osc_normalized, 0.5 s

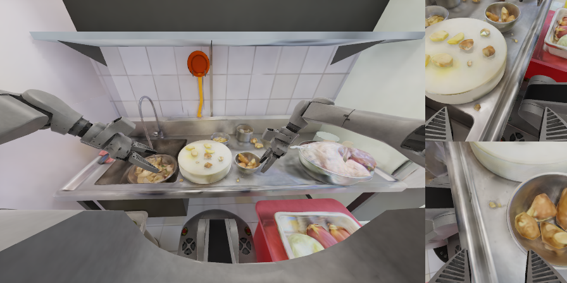R 250 -254 136, -3 36 -93, 96 -25 -12, 77. L 161 278 259, 27 -56 -78, -90 -43 0, 119. Base. Camera -232 24 617, 84 0 -55, 0 -100 -1

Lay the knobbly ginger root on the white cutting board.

[0.000, 0.000, 0.000, 0.000, 0.000, 0.000, -0.28, 0.000, 0.000, 0.000, 0.000, 0.000, 0.000, -0.98, 0.154, 0.013, 0.000]
